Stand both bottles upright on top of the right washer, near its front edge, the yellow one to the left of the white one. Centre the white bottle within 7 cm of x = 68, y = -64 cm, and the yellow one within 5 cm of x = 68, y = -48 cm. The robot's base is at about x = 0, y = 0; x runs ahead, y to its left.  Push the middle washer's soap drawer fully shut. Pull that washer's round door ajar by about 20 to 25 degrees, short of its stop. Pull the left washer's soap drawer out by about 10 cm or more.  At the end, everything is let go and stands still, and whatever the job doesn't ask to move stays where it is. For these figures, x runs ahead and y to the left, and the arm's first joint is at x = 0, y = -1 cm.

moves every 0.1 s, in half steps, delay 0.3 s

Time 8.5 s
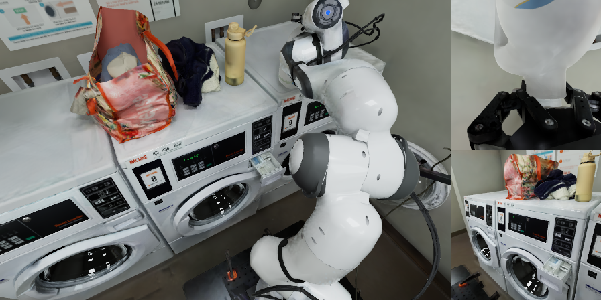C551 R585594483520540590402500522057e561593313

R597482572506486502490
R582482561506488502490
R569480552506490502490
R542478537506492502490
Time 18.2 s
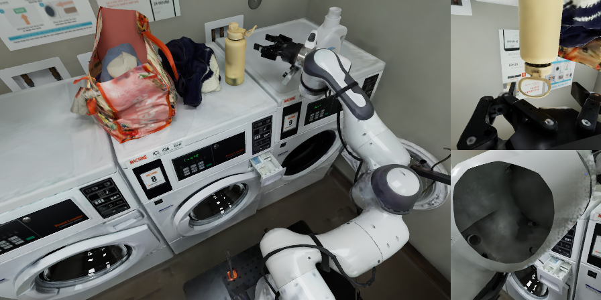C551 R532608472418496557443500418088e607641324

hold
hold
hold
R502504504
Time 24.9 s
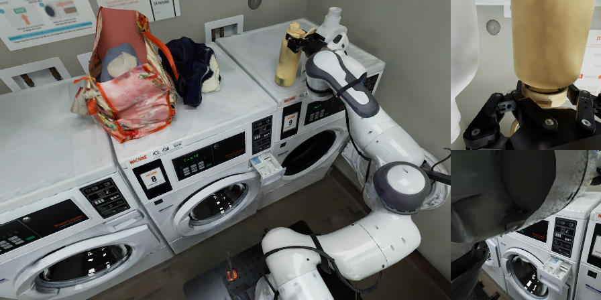C551 R569606485455495589411500455070e607632319

R498494500
hold
R504502504
R502500504
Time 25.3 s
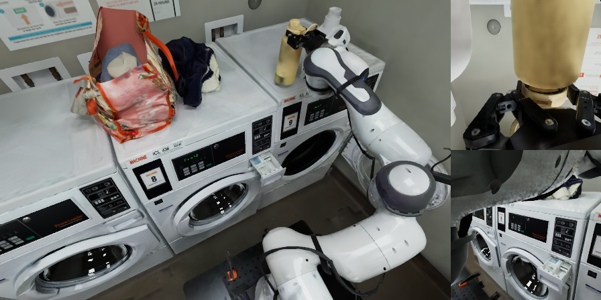C551 R568602483455497589410500455070e606628317

R502498504
R500494502
R500494502
R500494502
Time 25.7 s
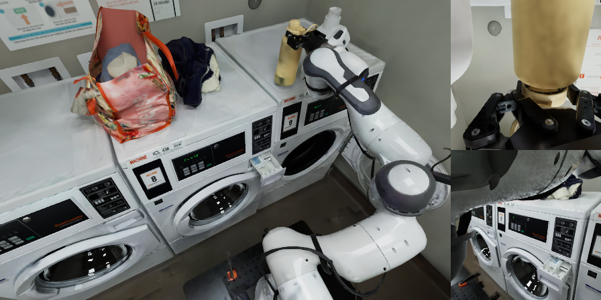C551 R568603483456497590410500456070e606628317

R500494502
R500494502
R500506502
R500518502
R498524502
R496528502
R492522501
R490514499
R490508499
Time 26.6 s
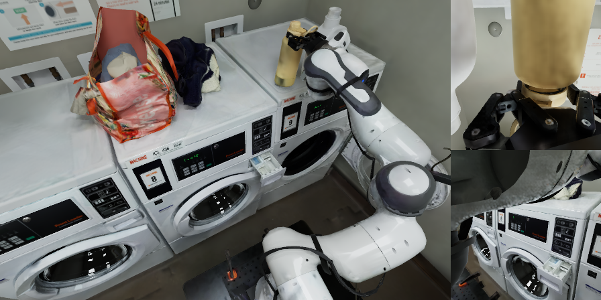C551 R569605483456497590410498456070e606629317

R490504499504498496490
R490502497504500496490
R490502497504500496490
R490502497504500496519
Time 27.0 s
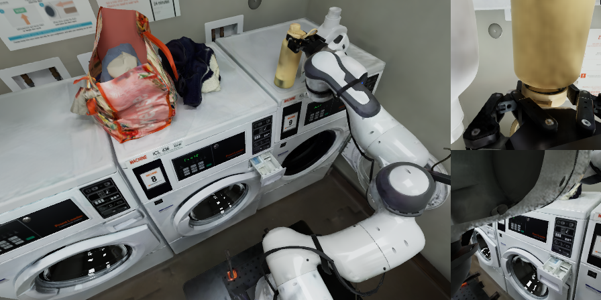C551 R569607484456497590410497456070e607630318

R492502499504498498519
R496500498502498500519
R500504500500498500512
R502518502
R504522504
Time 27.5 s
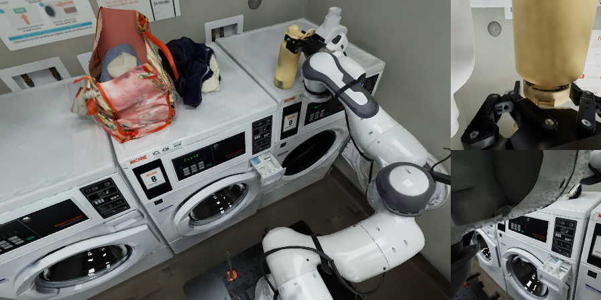C551 R568605483456495589410500455084e607631318

R502520504
R500518502
R498512502
R496508500
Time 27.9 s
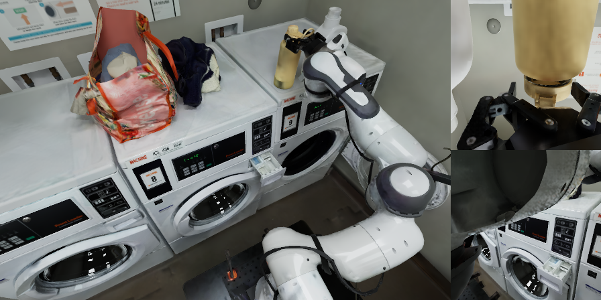C551 R568605483455494589411499455088e607632318

R494504500
R496502500
hold
hold
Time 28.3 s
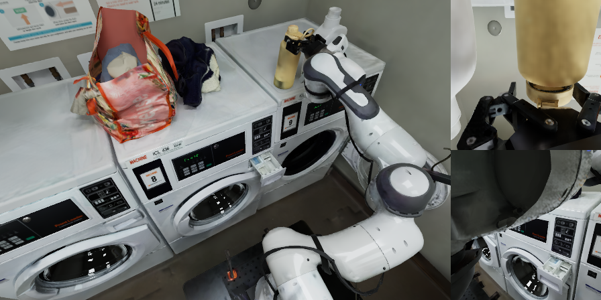C551 R568607483455495589411499455088e608632318

hold
hold
R511500483
R518500465
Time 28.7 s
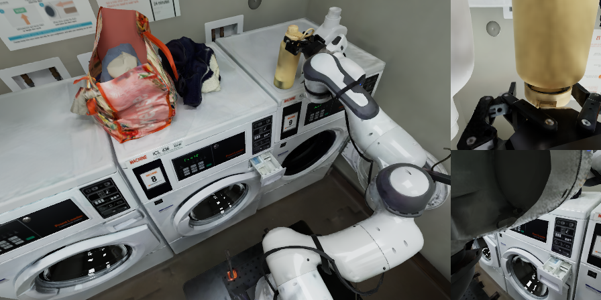C551 R568607483455495589411499455088e608632316

R532502440498504498500
R541502415496504498500
R553510392494512496500
R563518380490518495500
R567542392483530489500
R568562407479538483500
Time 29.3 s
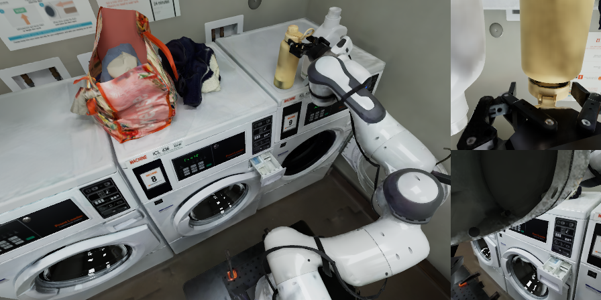C551 R574608477456497590410501456088e611630310

R564580430475544480500
R561594448472548476500
R559606456470550472500
R559608456470550470500
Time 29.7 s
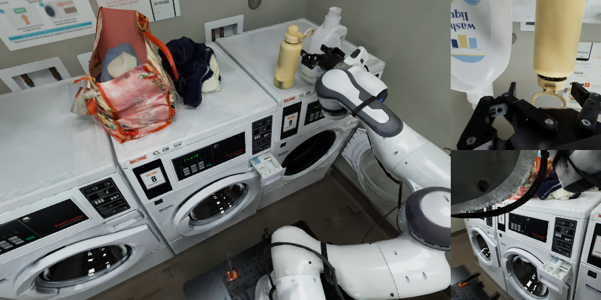C551 R587617463471508595405506471088e611619296

R557618444468548468500
R554626430468546466500
R545636415466542466494
R536644404464536468494
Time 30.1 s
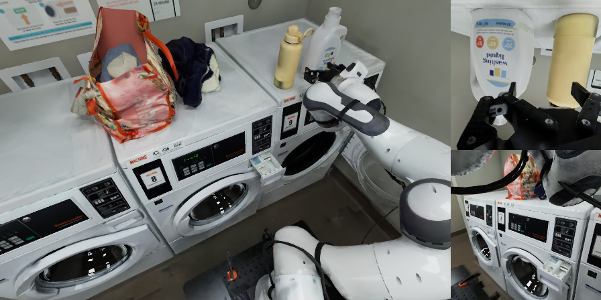C551 R595632459490522597402516486088e601607292

R519648397462528472481
R505648391462522476486
R487648389465516480474
R473650389465512484484
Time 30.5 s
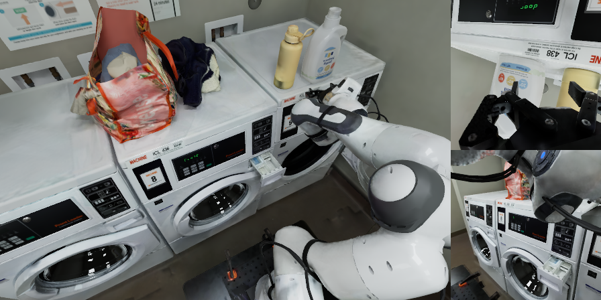C551 R602654449509538592405530497079e587595293

R459648388465506488471
R447646389465502492479
R435640388468498496474
R427640386468496498483
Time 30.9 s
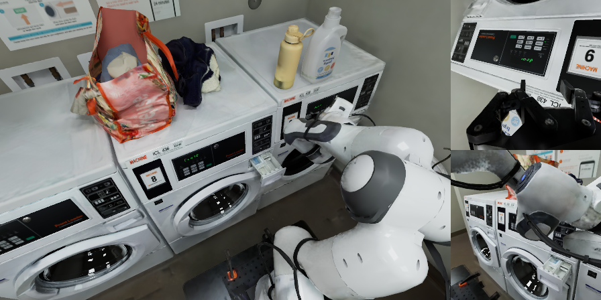C551 R603676434518554582407537496050e576590294

R419638385468494500471
R411636385466490502478
R403630386466488504478
R396628384466486506487
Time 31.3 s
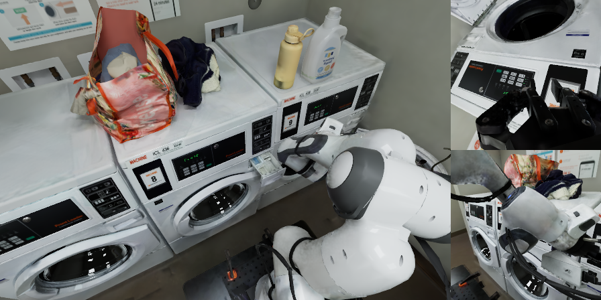C551 R598696418518567572408538488022e571588295

R388626385466482508491
R383624387465480510500
R378612404467478512500
R377600420471476514500
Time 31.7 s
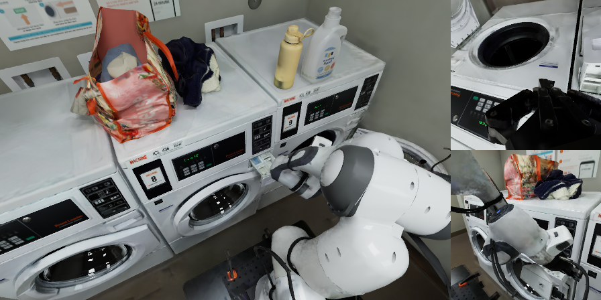C551 R588715402513578561408532479000e569588296

R381578453477476513500
R385562481483478515500
R398544510489480515500
R410532530493482514500
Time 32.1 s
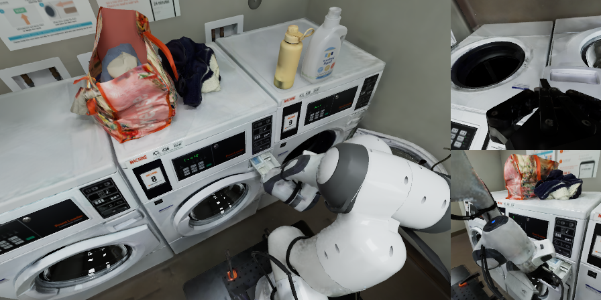C551 R577728390505587550408524468000e568588299

R417522551497482514500
R418520565499484514500
R413520576499482516500
R405520582497482518500
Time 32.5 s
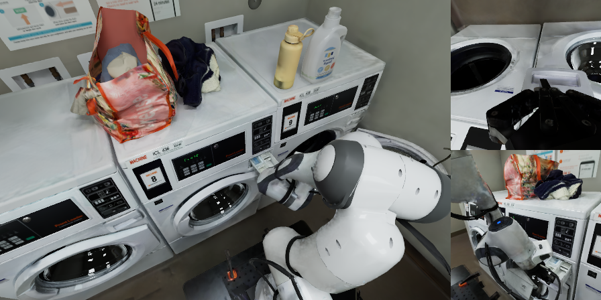C551 R569731393499588547409519463000e568590302

R401522588497480520500
R398522593497480520500
R399524585497478520500
R403526574495478520500
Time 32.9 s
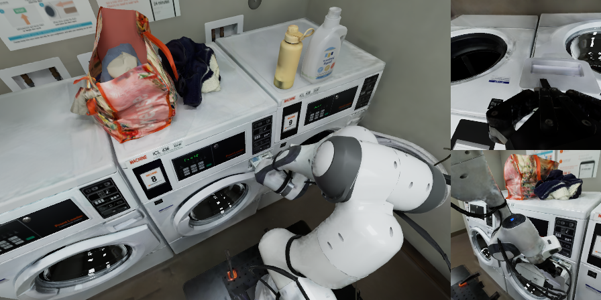C551 R563730406493588548410515459000e569592308

R413530554495482518500
R422532537495484514500
R429534523495486512500
R431536514495488510500
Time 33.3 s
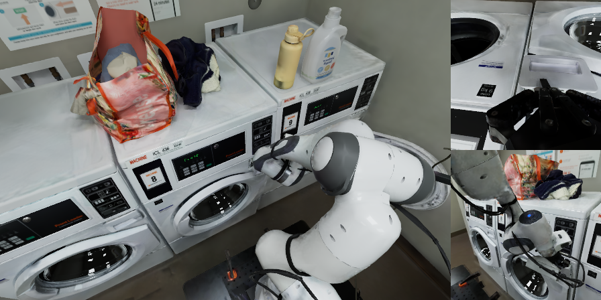C551 R557729417487587548411511455000e570595312

R436536506495488508500
R440536498495490508500
R441536492495490508500
R443536488495490508500
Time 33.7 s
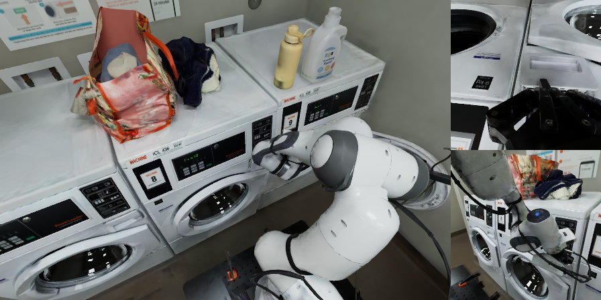C551 R555729421485586548412510454000e571596314

R445536487495490508500
R445536487495490508500
R447536487495492508500
R451534485495492508500
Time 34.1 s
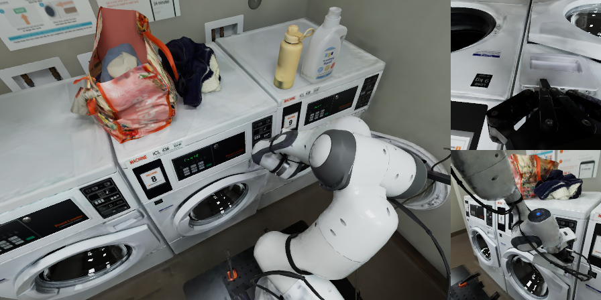C551 R554729422484586548412510453000e571597315

R451534485495494508500
R453534485495494508500
R451534485495494508500
R453534485495494508500
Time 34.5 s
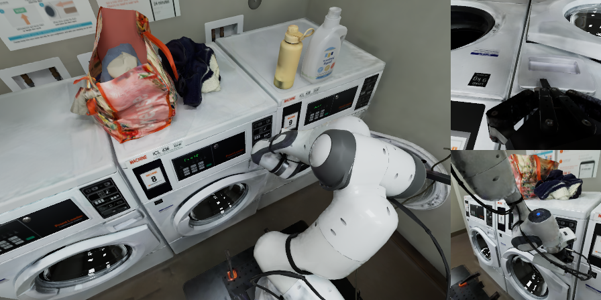C551 R554729422484586548413510453000e571597315

R451534485495494508500
R451534485495494508500
R451534485495494508500
R453534485495494508500
R453534485495494508500
R500500500500500500500
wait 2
R496502498
R494502496
R492502497
R492502497
R494502496
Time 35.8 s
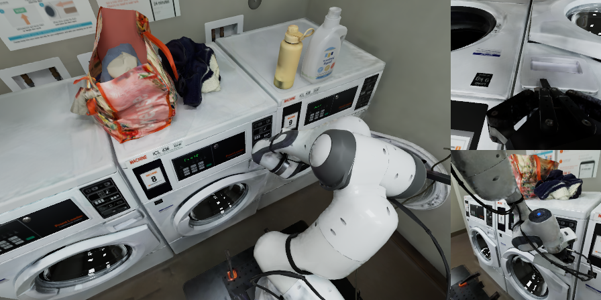C551 R555729423484586548412510453000e571597315

R496500496
R496500496
R496500496
R499504480
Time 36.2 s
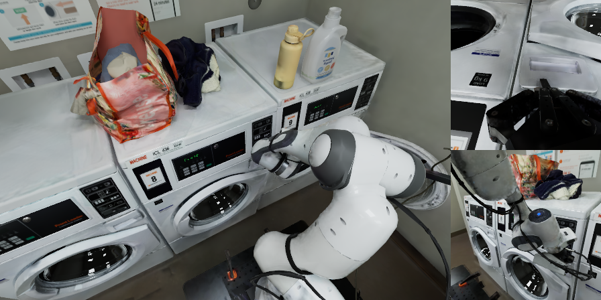C551 R554729422484586548413510453000e571597315

R504506464
R495522460
R494534462
R491530481
R488524499
R489512513506502498500
R491504523506502496500
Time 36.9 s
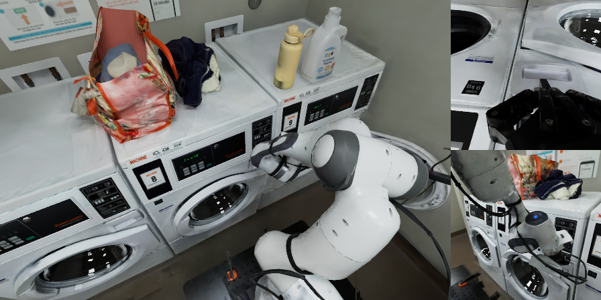C551 R552733417483587546413508452000e572597316

R494496528506504496500
R496492534506504498500
R502492530506504498500
R508492524504504498500
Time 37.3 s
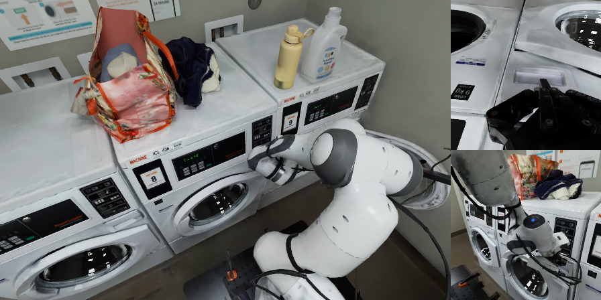C551 R549735417482587545413508451000e572599318

R508492524506504498500
R505490522506504500500
R505490522506504500500
R505490522506504500500
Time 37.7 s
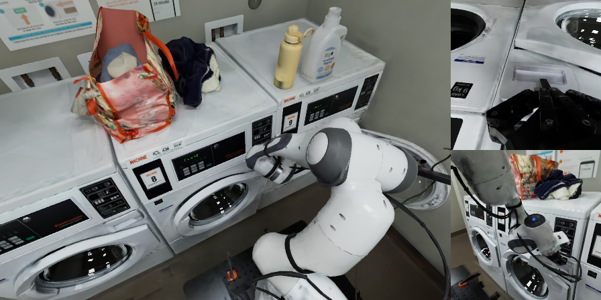C551 R549736418483587545413509451000e570599319

R505490522506504500500
R503490520
R501490520
R499492518
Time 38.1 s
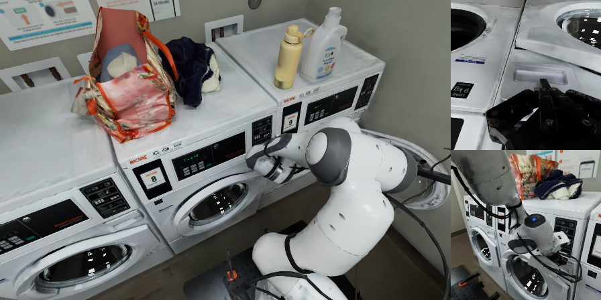C551 R549735419483587546413509451000e570599319

R497492516
R495492516
R495492516
R495492514
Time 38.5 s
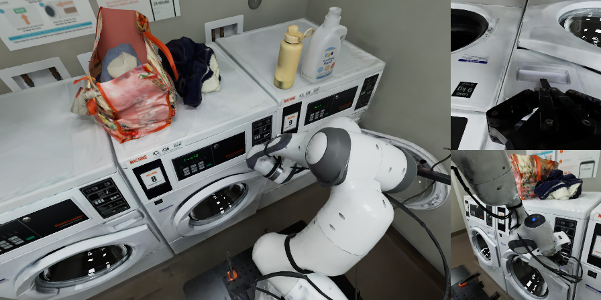C551 R550735419484587547413510452000e570599319

R493492514
R493492514
R493492514
R493492514
R493492514
R484494497498494500500
R475496478494488498500
R459498451486478497500
R445500421478468495500
R429500392471460492500
R428498370467456488500
R426500344463448480500
R429502322456442475500
